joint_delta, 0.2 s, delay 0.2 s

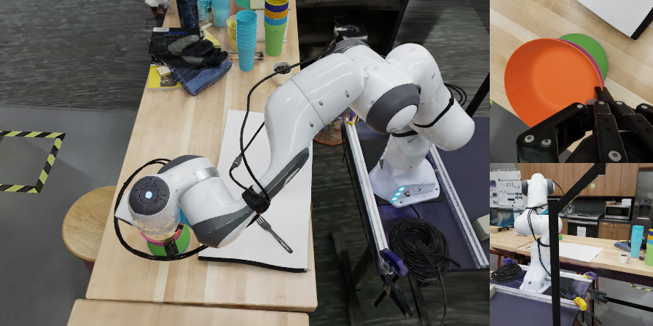R joints 29 37 -6 -79 -14 114 9, 678 236 128, 7 -27 -96, -34 90 -28, 3. Camera 515 693 1012, -4 -60 -80, -100 7 0

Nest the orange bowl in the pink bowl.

R499498499487501524509497
